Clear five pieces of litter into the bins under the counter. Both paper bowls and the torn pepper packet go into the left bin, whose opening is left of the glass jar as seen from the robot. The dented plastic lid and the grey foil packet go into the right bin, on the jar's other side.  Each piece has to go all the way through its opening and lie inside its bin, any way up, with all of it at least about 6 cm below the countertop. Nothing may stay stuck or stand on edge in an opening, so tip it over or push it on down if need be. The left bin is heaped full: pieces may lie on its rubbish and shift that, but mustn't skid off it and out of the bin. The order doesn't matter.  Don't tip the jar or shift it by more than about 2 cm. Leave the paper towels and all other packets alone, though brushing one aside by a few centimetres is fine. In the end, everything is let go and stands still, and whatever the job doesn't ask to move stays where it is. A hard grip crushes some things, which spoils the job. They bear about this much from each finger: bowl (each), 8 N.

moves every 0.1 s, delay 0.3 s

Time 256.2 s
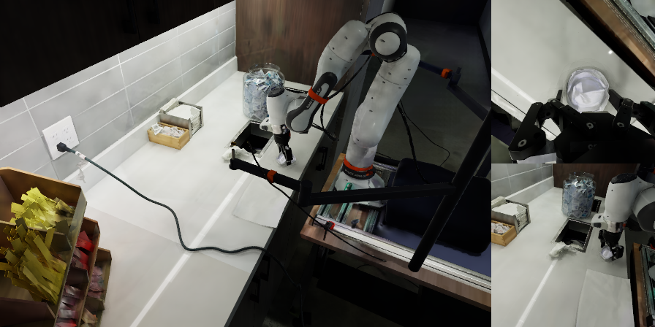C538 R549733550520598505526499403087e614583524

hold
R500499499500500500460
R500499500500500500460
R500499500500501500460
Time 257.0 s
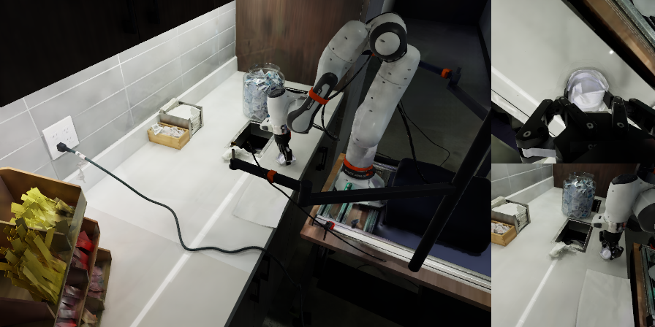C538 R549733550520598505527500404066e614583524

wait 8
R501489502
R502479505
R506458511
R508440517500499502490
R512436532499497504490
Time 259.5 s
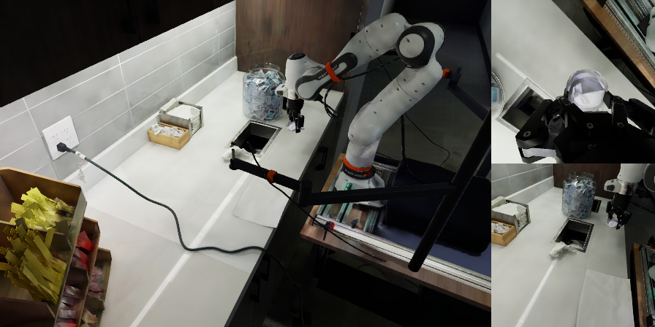C538 R560709581509599506529503404066e638586516

R507504541500496502490
R508504543499496502490
R508504545499496502490
R510503551499495502490
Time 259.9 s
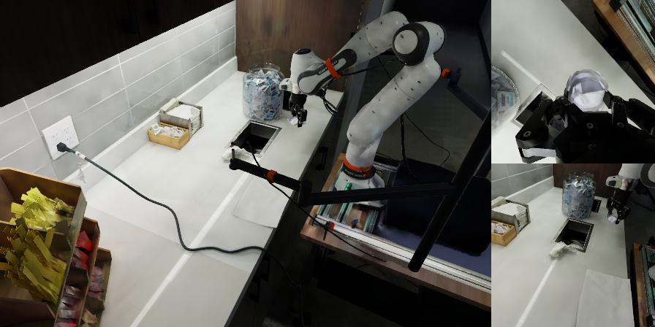C538 R563708592504600506531504405066e637586518

R508504542499496502490
R508504543499496502490
R508504545499496503490
R509504549499497504490
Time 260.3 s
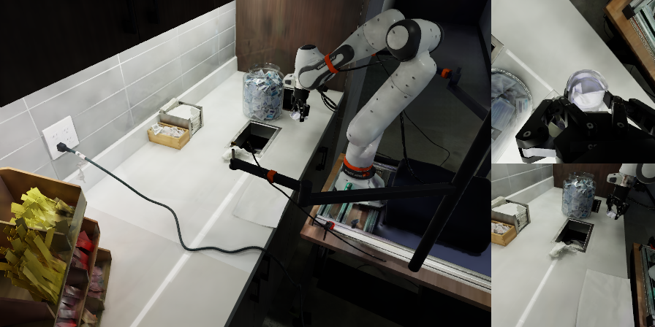C538 R567708603501600506533505406066e635585522

R506504541499497503490
R506505542499497502490
R505505545499497503490
R506505550498496503490
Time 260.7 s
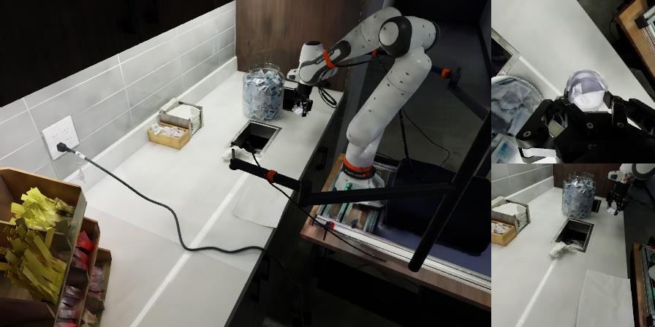C538 R571707615498600506535506407066e632584526

R505505542499497502490
R506505545499497502490
R506505547499496502490
R508504552500496503490
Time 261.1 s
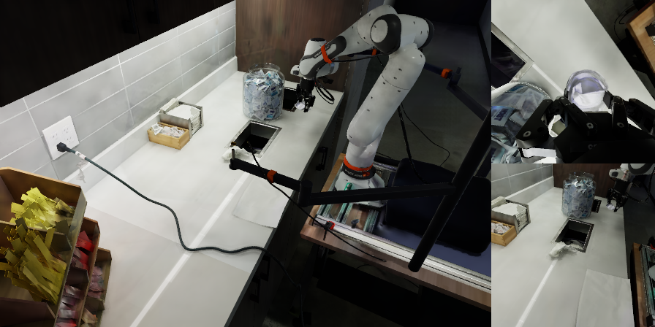C538 R574707625494600505537507407066e627584531

R506504544500497501490
R507504545500497501490
R507504547499496501490
R509503551499495502490
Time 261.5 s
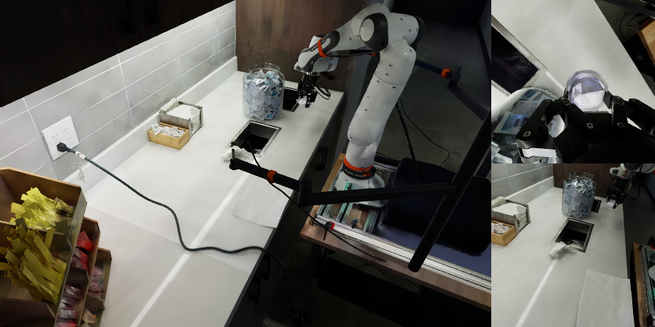C538 R577707637489599504538508408066e621585537

R508504543499496501490
R508505546499496500490
R507506548499496501490
R507506554499496502490
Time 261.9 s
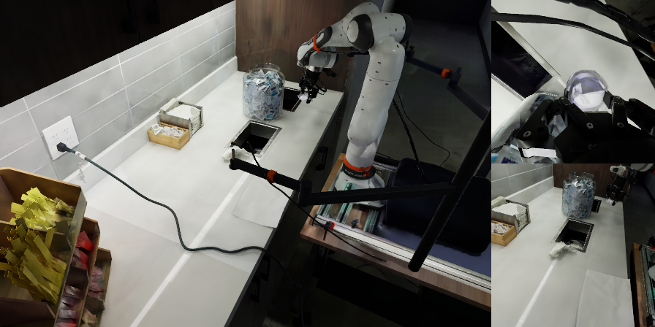C538 R580707648485599504539510409066e613586543

R505506545499496501490
R501509547499496501490
R496511549499495502490
R493512555500495503490
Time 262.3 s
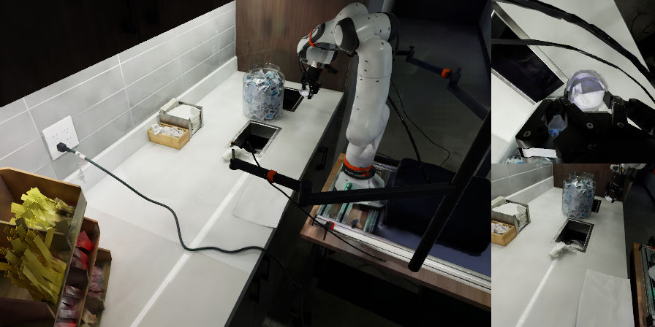C538 R583706659482598503540510409066e604589550

R494512546500495502490
R491514547500495502490
R486516548499495502490
R483517553499495503490
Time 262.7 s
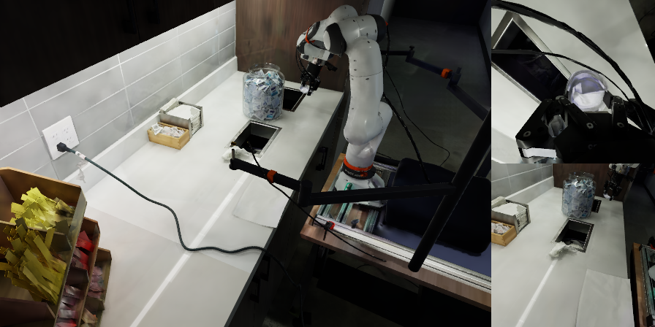C538 R584707671479598503542512410066e598595559

R486516545499496503490
R484518546500495503490
R481520547500495503490
R477520551500495504490
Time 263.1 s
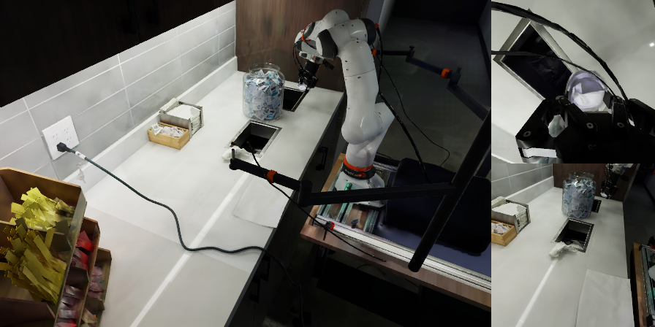C538 R582709682476597502543512411066e594602569

R480519542499495503490
R481526540499495503490
R480533540499495503490
R477538542500495504490
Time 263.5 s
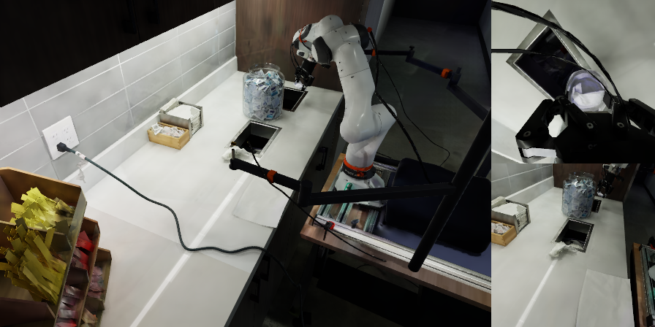C538 R578712693473596502544514411066e593611578

R481534533500496503490
R483540525500496502490
R485541518499497501490
R485541513500497501490
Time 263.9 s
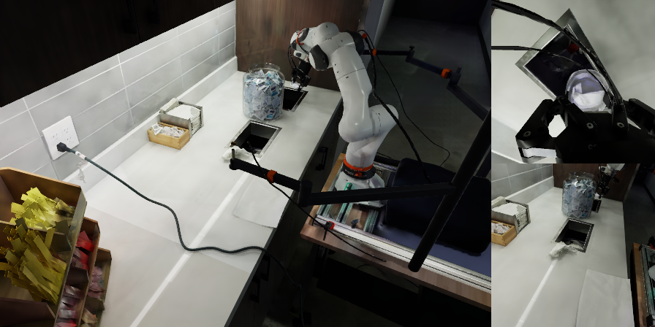C538 R575717702471596501546515412066e593621586

R486538512
R487534511
R489526511
R489523510
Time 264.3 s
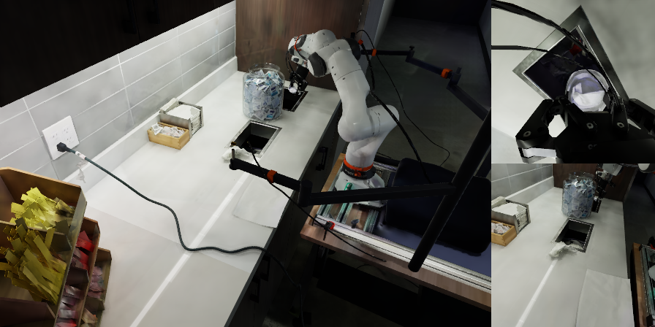C538 R573726706471596499547514413066e593629591

R490521509
R490521509
R490522508
R490522508
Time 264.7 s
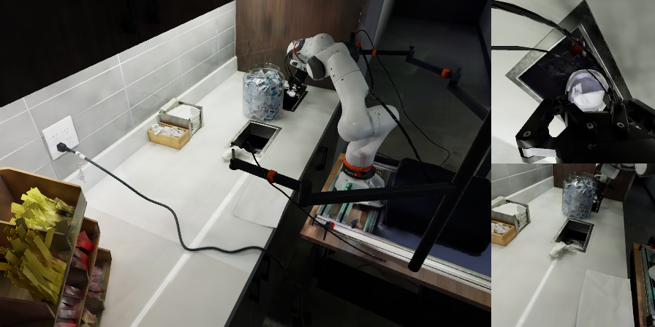C538 R572732707471596499547513413066e593633593

R490523508
R490521507
R491518507
R491516507
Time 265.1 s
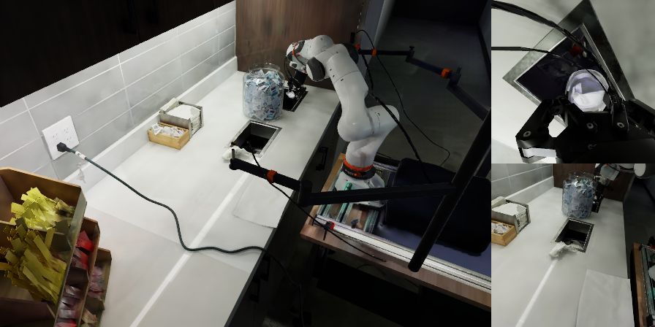C538 R572734707471596499547513413066e593634594

R491513507
R491513506
R491513506
R491513506
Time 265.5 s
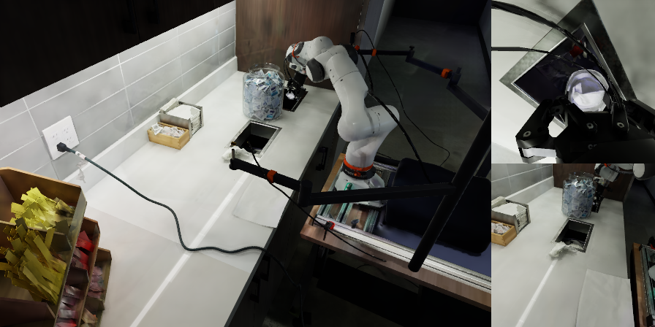C538 R571736707471596499547513413066e593636594

R493512505
R496509504
R498504502
hold
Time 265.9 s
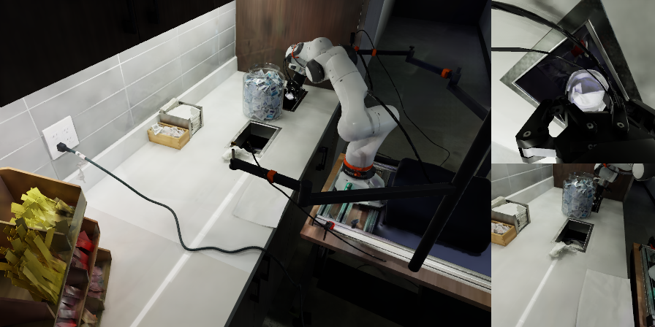C538 R570737708470595499547514413066e593637595

R500497500
R501497500
R501498499
R501499498
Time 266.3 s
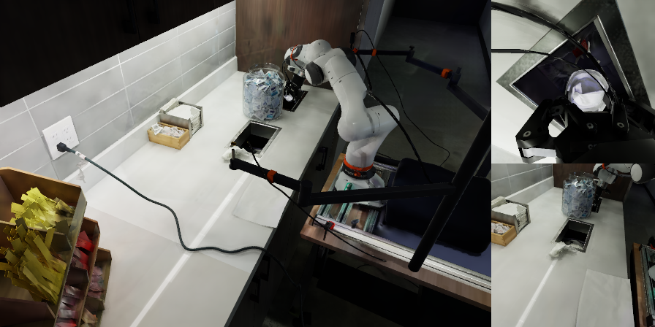C538 R569740709470595500548515414066e592640596

R500499497
R500499497
R500499497
R500499497
R500499497
R500499497499500500522
R500499497499500500522
R500499497499500500522
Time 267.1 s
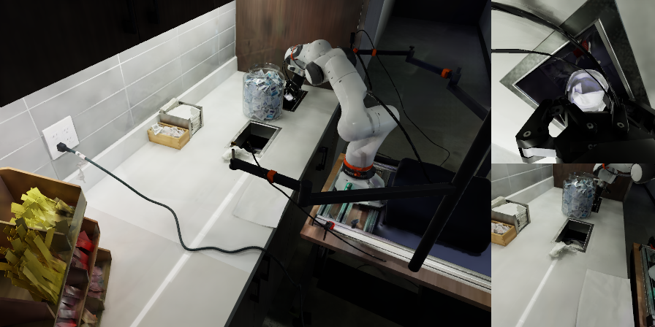C538 R569739710470595500548516414066e592640596

R500499497499500500514
R500499497
R500499498
hold
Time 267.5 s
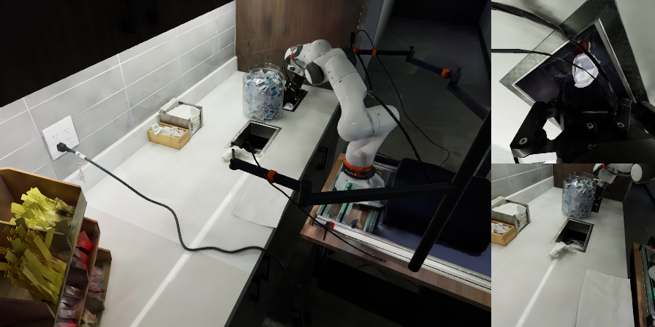C538 R569739710470595500548515414085e592640596

hold
hold
hold
hold
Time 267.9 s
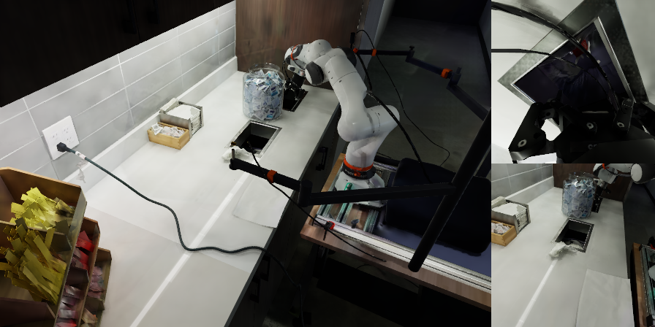C538 R569739709469595500548515414087e592640596

hold
R501492499
R501483499
R501465499
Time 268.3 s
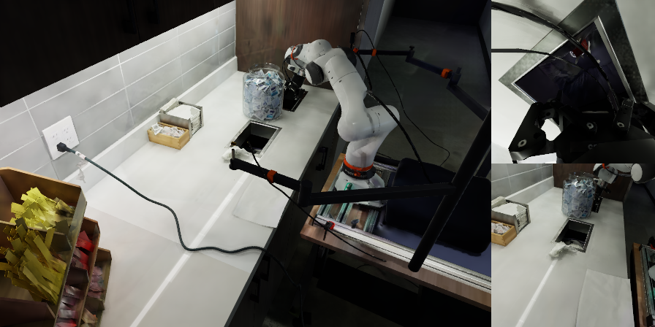C538 R569739709469595499548515414087e593639596

R502449499
R506438495
R510433492
R516437485
R521442480
